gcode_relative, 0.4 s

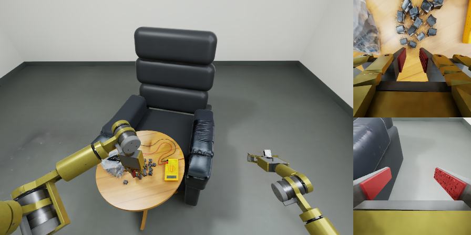R 571 -430 56, 75 -3 -66, -2 -100 1, 83. L 455 198 54, 0 0 -100, -22 -98 0, 29. Base. Camera 61 0 839, 71 0 -70, 0 -100 0

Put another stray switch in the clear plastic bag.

T2 G91 G1 X-0.8 Y-1.3 Z-12.8 A0.0 B0.2 C0.1 S31.1
